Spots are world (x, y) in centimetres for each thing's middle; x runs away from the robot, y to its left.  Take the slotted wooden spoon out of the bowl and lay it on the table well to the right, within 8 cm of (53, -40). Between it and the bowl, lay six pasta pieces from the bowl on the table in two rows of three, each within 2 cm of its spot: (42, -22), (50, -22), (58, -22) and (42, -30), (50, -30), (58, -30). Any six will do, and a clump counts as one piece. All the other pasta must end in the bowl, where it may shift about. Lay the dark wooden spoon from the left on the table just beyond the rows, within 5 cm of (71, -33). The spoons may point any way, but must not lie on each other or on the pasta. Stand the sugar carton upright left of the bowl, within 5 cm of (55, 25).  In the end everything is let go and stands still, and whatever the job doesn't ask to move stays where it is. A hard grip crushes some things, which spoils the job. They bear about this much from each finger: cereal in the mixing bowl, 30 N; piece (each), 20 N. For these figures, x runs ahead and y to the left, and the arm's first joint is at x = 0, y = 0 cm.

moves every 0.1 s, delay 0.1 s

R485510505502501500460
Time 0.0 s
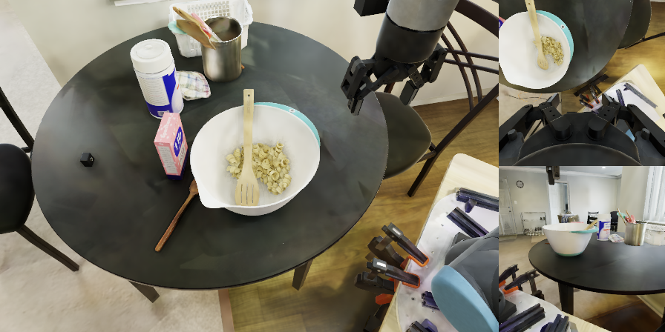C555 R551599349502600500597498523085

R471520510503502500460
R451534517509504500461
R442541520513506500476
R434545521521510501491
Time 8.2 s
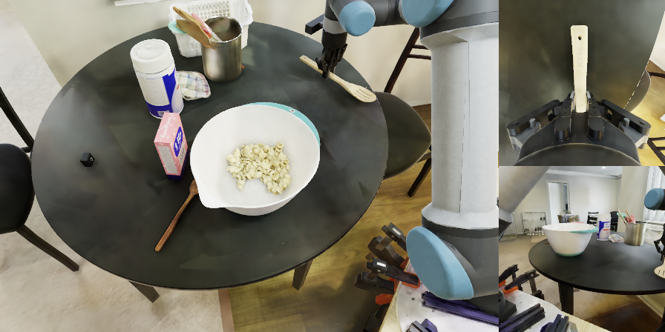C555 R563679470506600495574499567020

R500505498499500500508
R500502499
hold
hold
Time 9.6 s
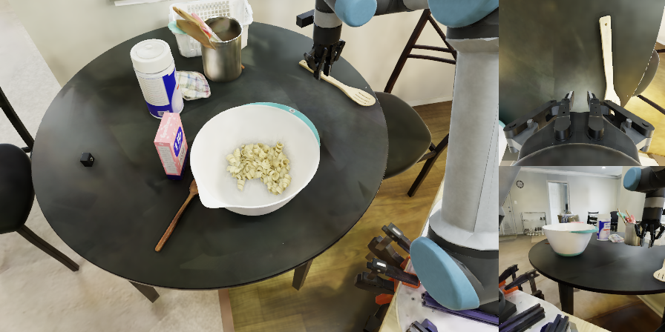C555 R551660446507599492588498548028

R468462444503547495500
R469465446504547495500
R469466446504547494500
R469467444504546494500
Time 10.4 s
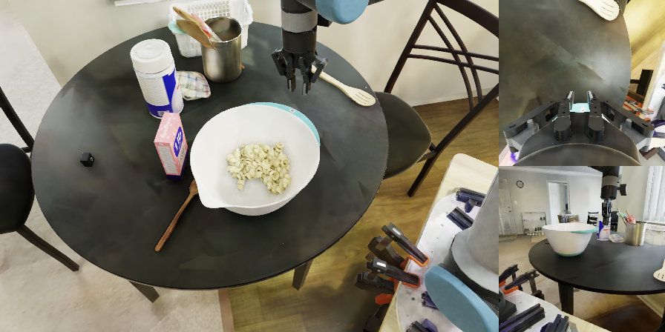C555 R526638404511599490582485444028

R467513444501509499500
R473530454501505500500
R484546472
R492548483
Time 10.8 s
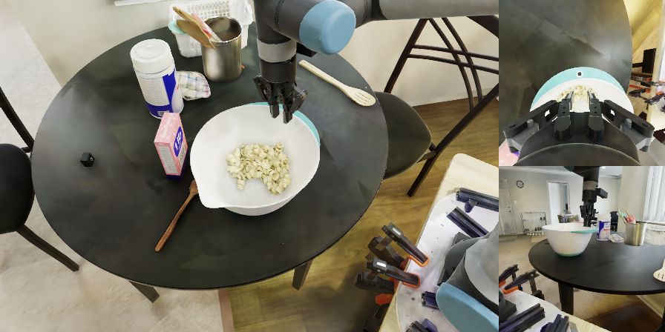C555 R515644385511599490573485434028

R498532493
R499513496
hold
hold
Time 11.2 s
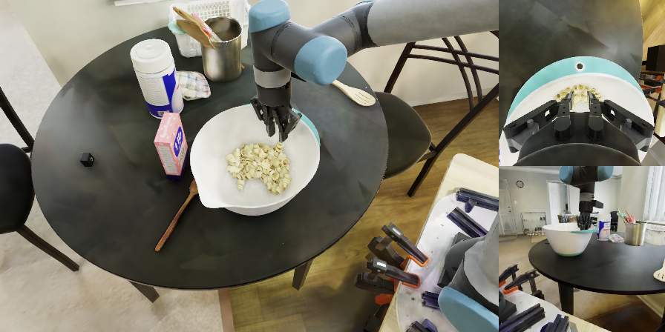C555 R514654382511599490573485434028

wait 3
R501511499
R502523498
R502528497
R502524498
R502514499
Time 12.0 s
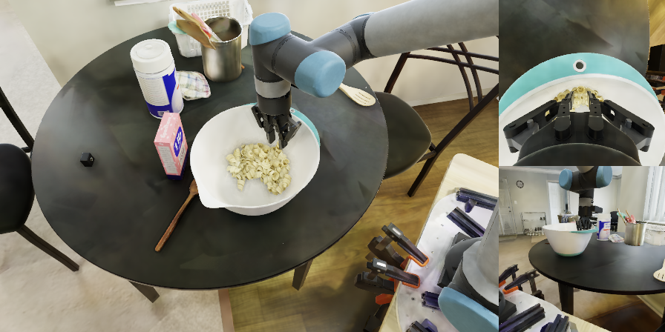C555 R514660381510599490573486434028

R501508499
R501502500
R501502500
R501502500500500499487
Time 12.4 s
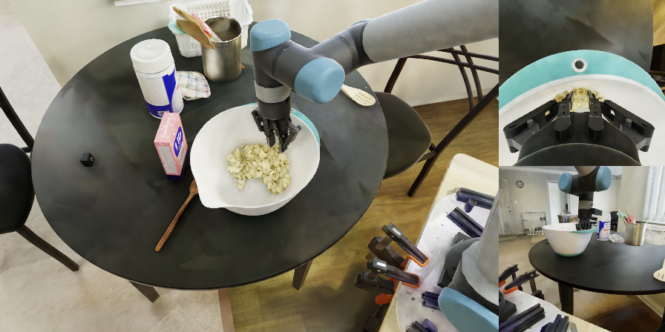C555 R515663381510599490573486434028

R501502500500500499487
R500502501500500499488
hold
hold
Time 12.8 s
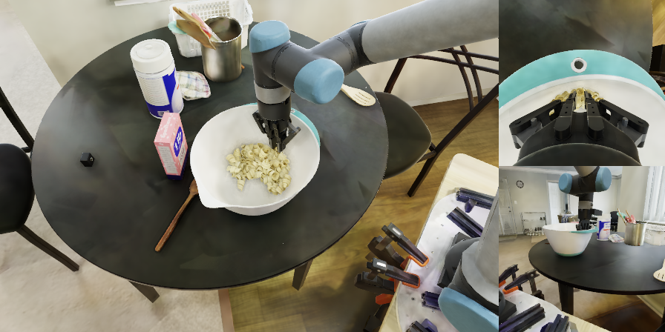C555 R515663381511599490573485434015

hold
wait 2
R500487501
R499473501
R498459502
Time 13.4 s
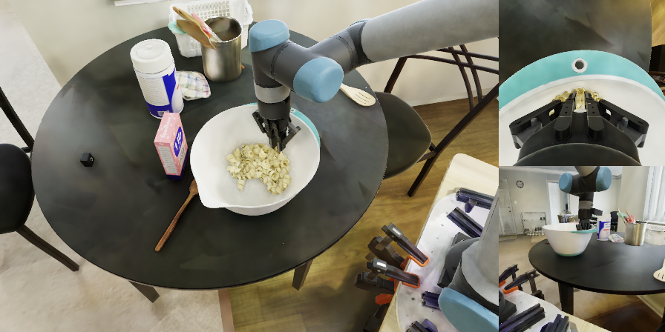C555 R515661381512599490573484434015

R497454502
R498468502
R499484501
R500497500
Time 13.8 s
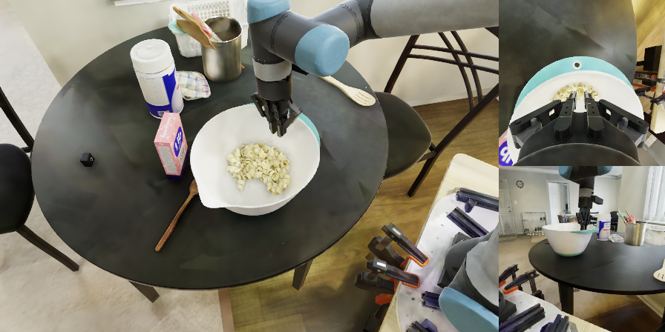C555 R514649381512599490573484434015

R500497500
hold
hold
hold
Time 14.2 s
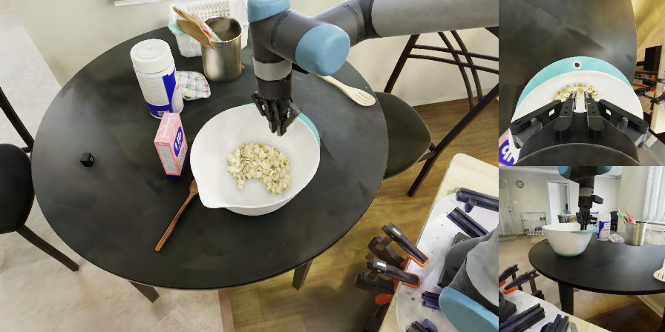C555 R514648381512599490573485434015

hold
R502484502499500501500
R504468504
R513455514497498504500
R520454522495497505500
R530470533490495510500
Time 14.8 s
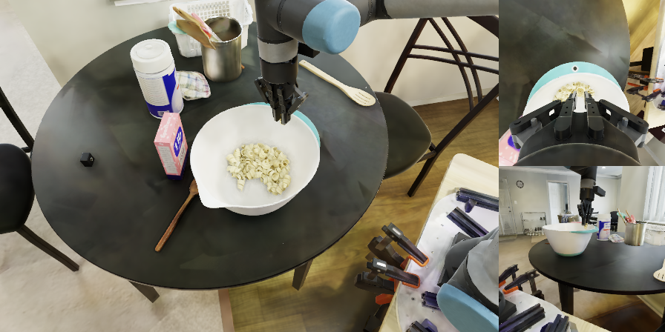C555 R517637384509599488574485435015

R533485538487494512500
R538514543482492519500
R538529545479490522500
R536548542480490523500
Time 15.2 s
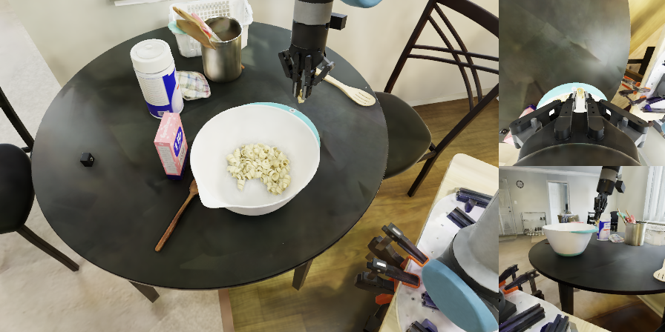C555 R529634397494595471582488444015

R532554538483491520500
R530562534488495514500
R528563533492497510500
R523562526496499505500
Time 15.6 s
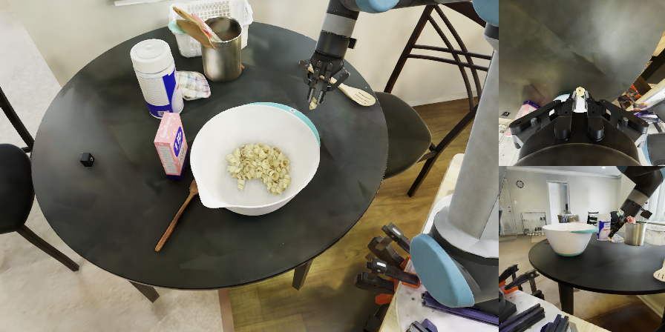C555 R541654411476584452589498454015

R519560521
R510546510
R504535502
R499517497
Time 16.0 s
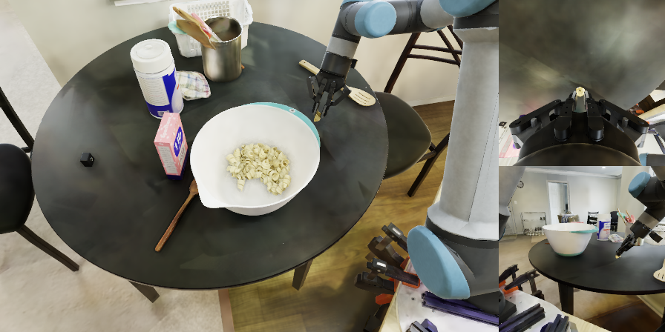C555 R547672417474583450589500455015

R499510497
R499504498500500500513
R499504498500500500513
R500503499500500500512
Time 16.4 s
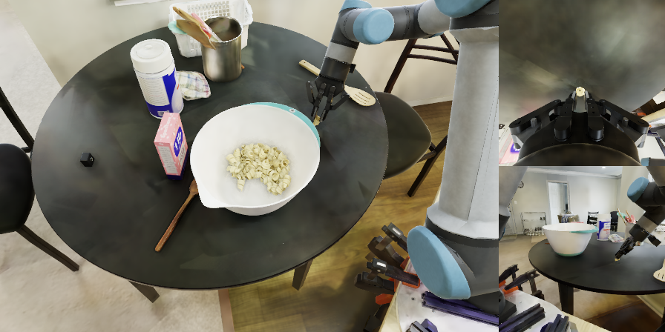C555 R547675417474583450589501455022

R500502499
hold
hold
R499486500
R498470501
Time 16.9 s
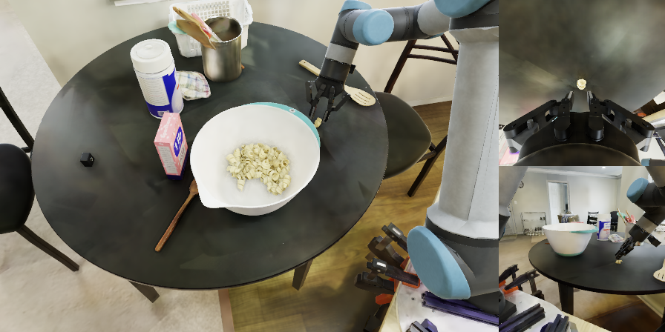C555 R547675416474583450589500455028

R487449493502499499500
R477440484504499499500
R466435473509497498500
R464437469511495498500
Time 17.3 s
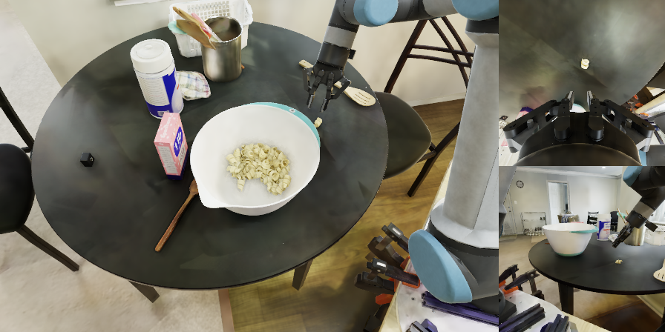C555 R542659413476584452590501456028

R459444463517492496500
R457451460520491495500
R452467453524490493500
R450479449524489492500
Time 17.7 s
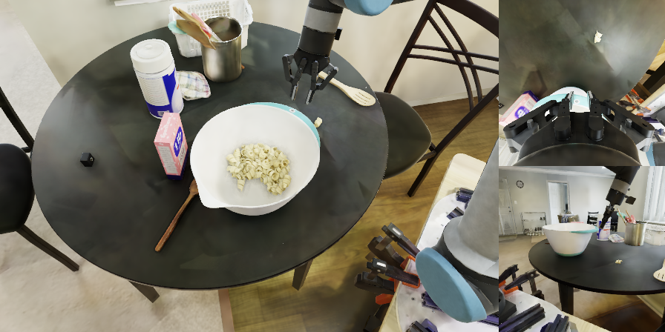C555 R527640399484593468593504465028

R449504447522489492500
R451519450519490493500
R454537454514492495500
R457544457510494496500
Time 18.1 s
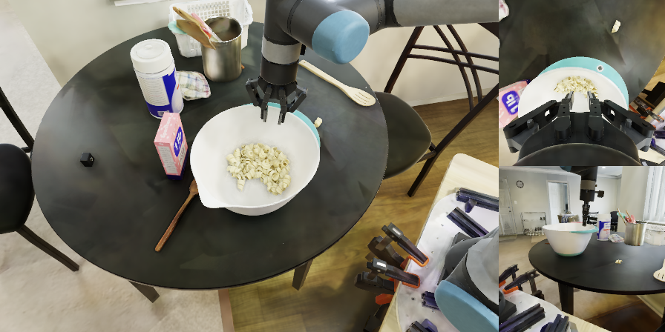C555 R508642381496600492598502478028

R461553460505497497500
R463557462503499498500
R473553472
R481548480
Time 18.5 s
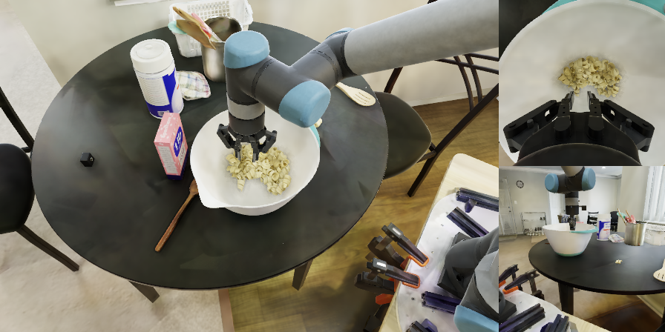C555 R494660367500600499598500482028

R492527491
R497513496
hold
hold
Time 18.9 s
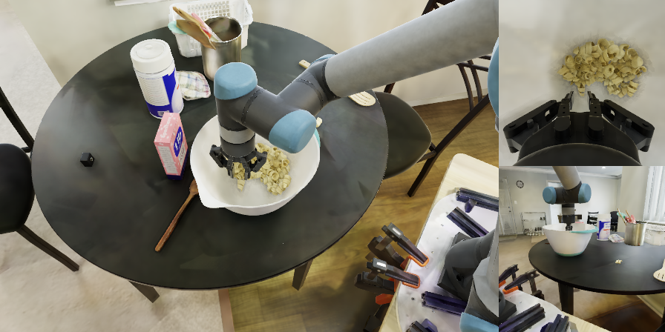C555 R490670364500600500598500482028

R500512500
R500525501
R500530501
R501525500
R501513500
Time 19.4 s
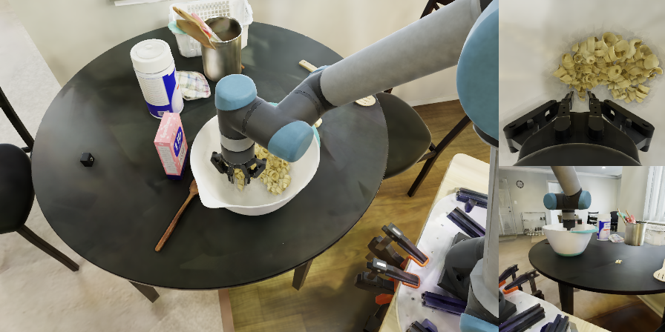C555 R490677364500600500598500482028

R501506500
hold
hold
R500501501500500500488
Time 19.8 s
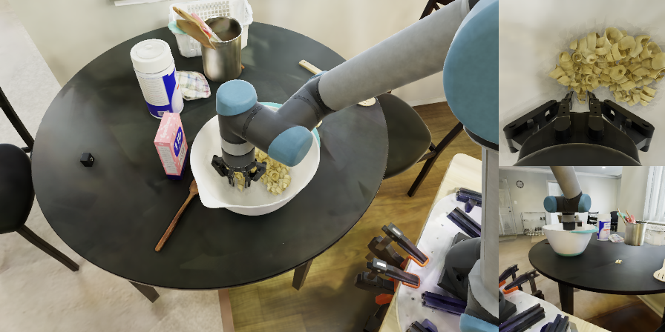C555 R490679364500600500598500482028

R500501500500500500488
R500501500500500500489
hold
hold
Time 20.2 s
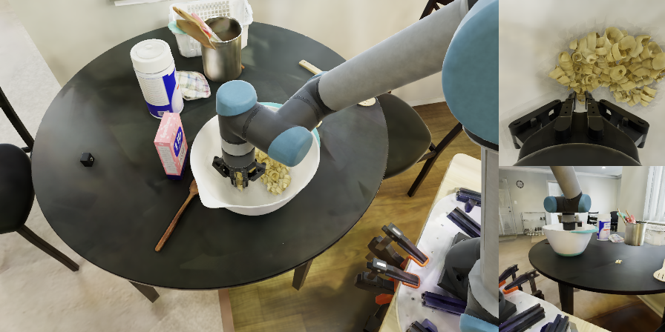C555 R490680364500600500598500482017

hold
R500487500
R500474500
R500459501
R499454501
R499467501
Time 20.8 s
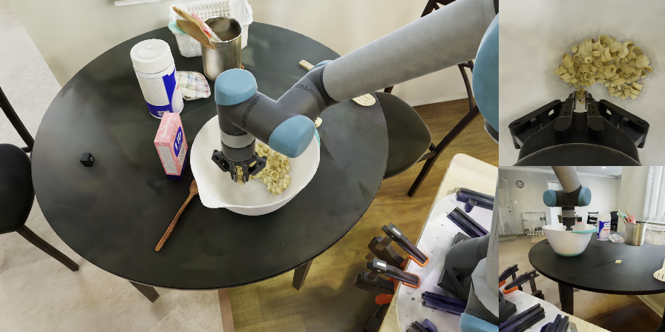C555 R491671363500600499598499482017

R498483501
R499496501
R499496501
R499497501
R499497501
R499497501
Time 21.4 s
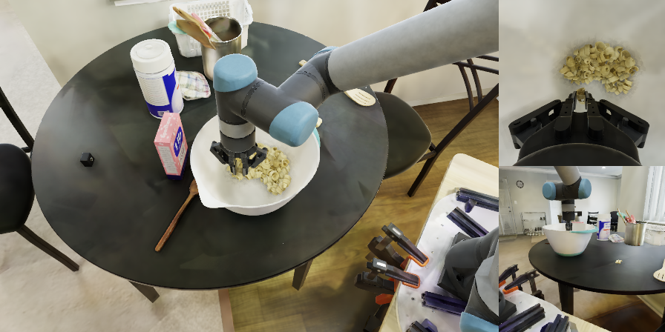C555 R491665364500600499598500482017

R499498500
hold
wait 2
R505485508
R510470515
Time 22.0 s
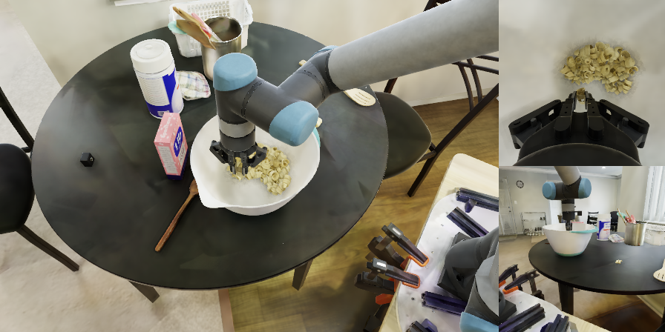C555 R491665364500600500598500482017

R520454531
R527449541
R533448552
R535450554
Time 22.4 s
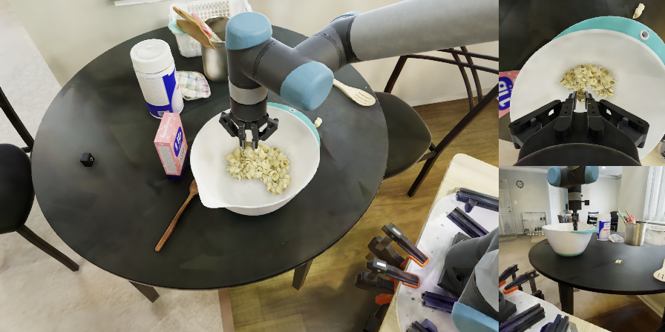C555 R498649375500600500598500482017

R538462559
R541471562
R542495565
R541510566
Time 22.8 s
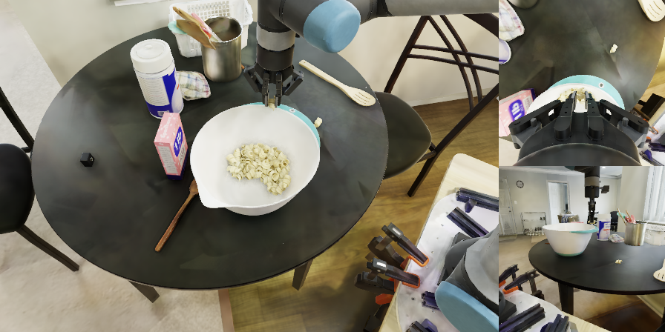C555 R512636396500600500598500482017

R539531563
R537539561
R535548557
R535551556
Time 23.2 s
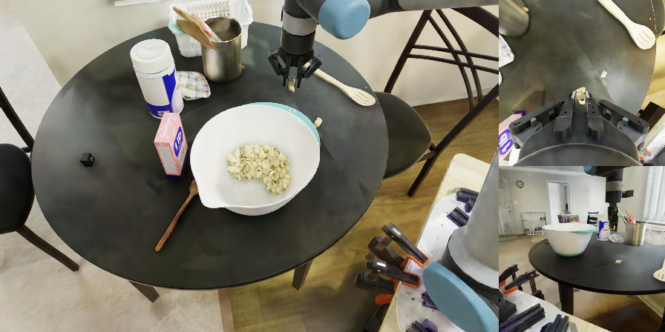C555 R526645419500600500598500482017

R534554554
R533555554
R529556548
R526556542
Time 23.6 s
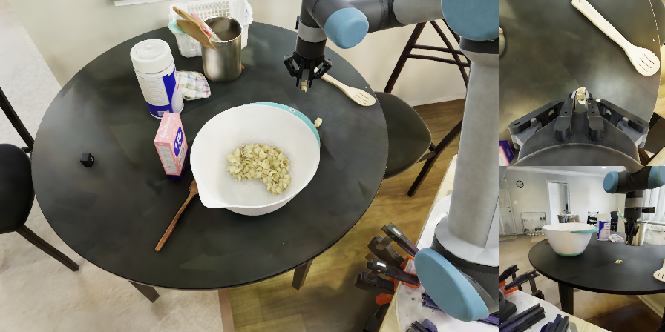C555 R538663438500600500598500482017

R516546525
R508536512
R502520501
R502513499
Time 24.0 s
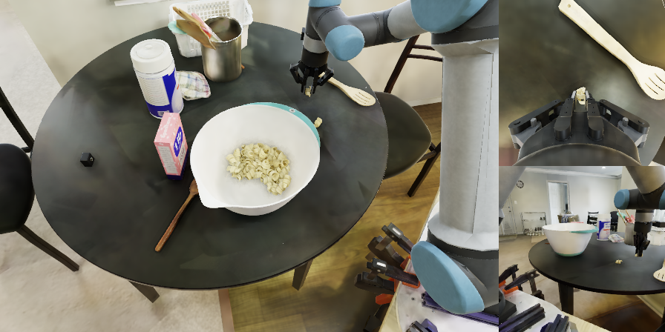C555 R543677447500600500598500482017

R502506498499500500508
R501506498499500500508
R501506498499500499508
R501506498
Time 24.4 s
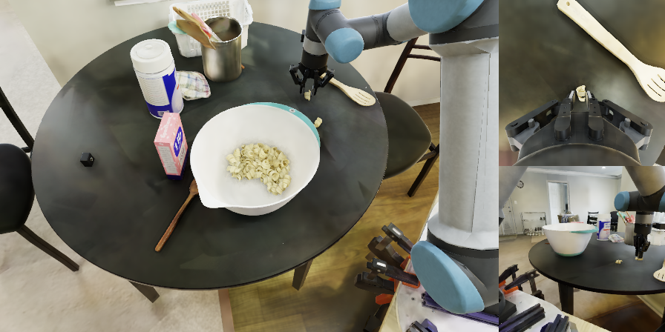C555 R544678447500600500598500482024

R501504498
hold
hold
hold
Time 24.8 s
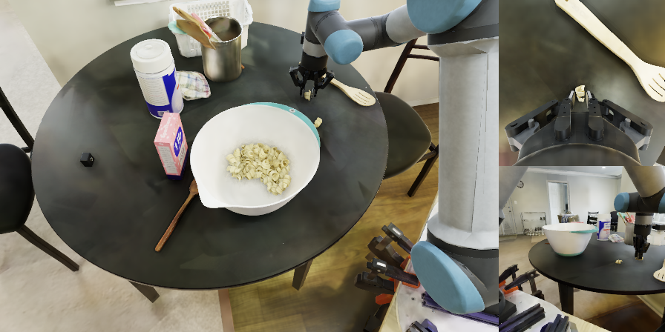C555 R544680447500600500598500482024

hold
R497485497
R495470493
R483452480502497500500
R474447469503494500500
R465444457505488499500
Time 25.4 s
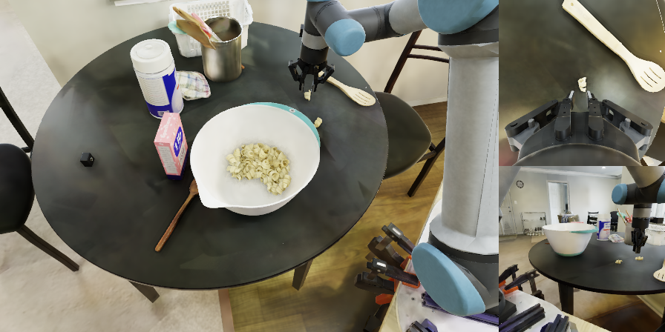C555 R541670442501600500599499484024

R465445455505485497500
R463447452508477495500
R463449452510471494500
R461453449511464491500
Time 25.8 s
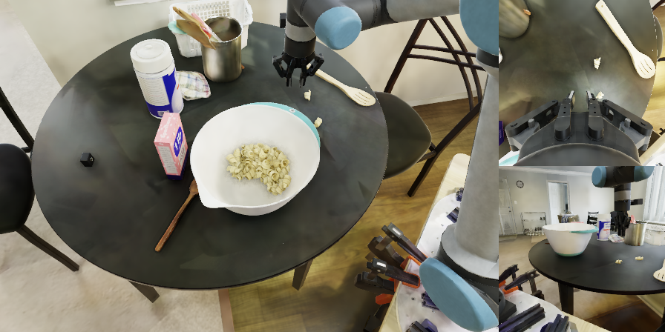C555 R528651426504600508600495506024

R460455448512462489500
R457466445511463487500
R456474442510465487500
R454494441508471488500
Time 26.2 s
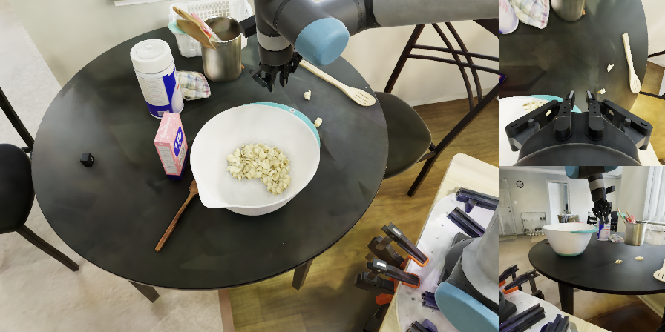C555 R513638408511596524585479548024

R454507441506476490500
R456525444504483492500
R458534446503488494500
R462542453502494497500
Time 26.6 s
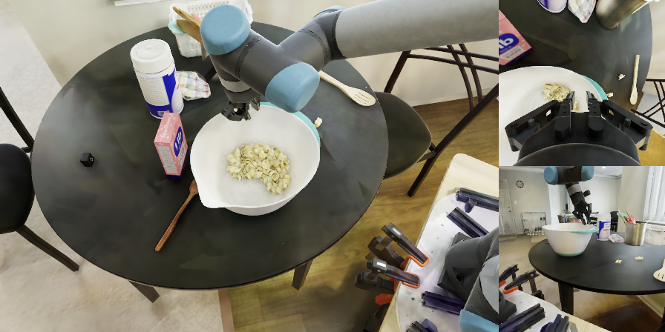C555 R496642387514593534565465567024

R465545456
R476541472
R485536485
R494519498
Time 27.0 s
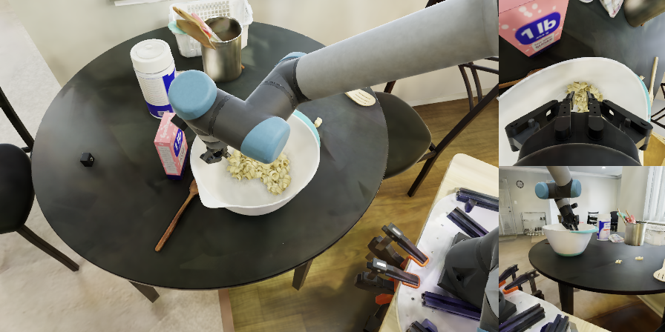C555 R485657374515592536562463569024

R498509499
R500499499
R499499499
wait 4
R502510505
R504522509
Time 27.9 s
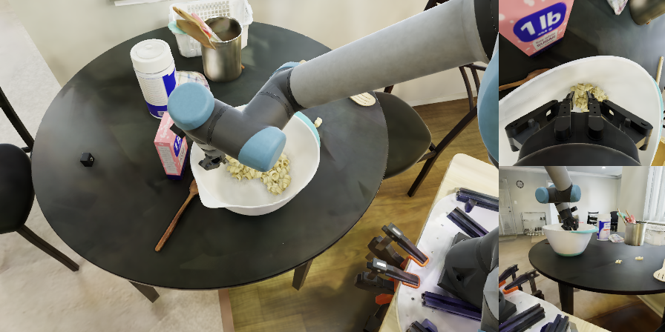C555 R484661373515592536562463569024

R505527511
R504523509
R502513505
R502507502
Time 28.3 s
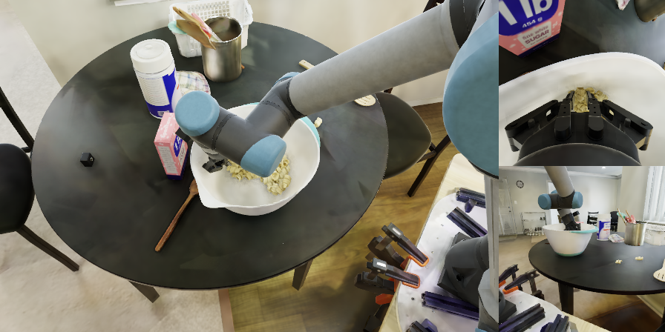C555 R485669376514592536562463569024

R501503500
R501502500
R501502500499500500492
R501502501500500500492
R501502501500500500492
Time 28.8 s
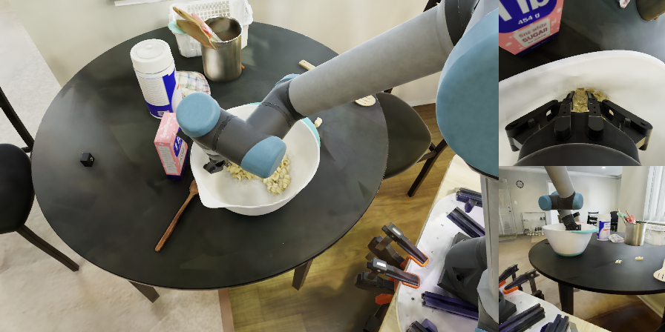C555 R485670377514592536562463569020

hold
hold
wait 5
R499487498
R498474495
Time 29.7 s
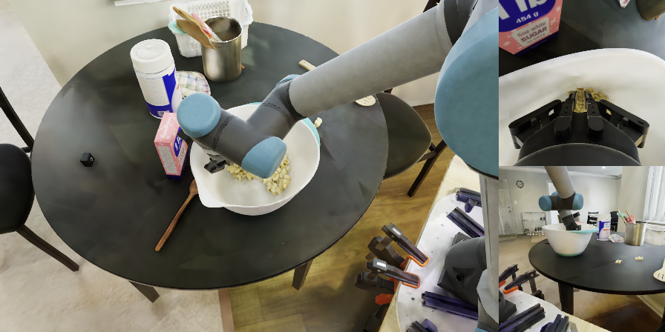C555 R485670377515592536562463569016

R497459494
R496453494
R496466497
R497482499
